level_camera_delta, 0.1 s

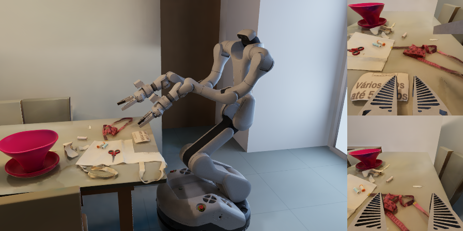R -350 666 2003, -84 42 -34, -36 3 93, 119. L -211 749 1891, -75 63 -20, -25 0 97, 41. Base. Camera 813, 0 34 94, 100 0 0

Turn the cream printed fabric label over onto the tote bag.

R500500500 L498505499500500500501 B500500500
